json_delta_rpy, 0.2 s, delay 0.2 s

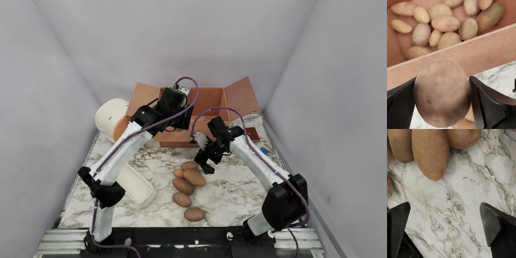R 277 -145 164, 10 46 -88, 88 -45 -13, 92. L 418 -25 315, 74 -29 -61, -37 -93 -1, 64. Camera -59 -59 851, 62 -3 -78, -5 -100 0

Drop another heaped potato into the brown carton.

{"right": {"position": {"x": 0.0, "y": 5.4, "z": -6.4}, "rotation": {"roll": 0.1, "pitch": 0.5, "yaw": 1.4}, "grip": 1.00}, "left": {"position": {"x": 0.5, "y": 0.1, "z": -0.7}, "rotation": {"roll": -0.2, "pitch": 0.1, "yaw": 0.2}, "grip": 0.24}}
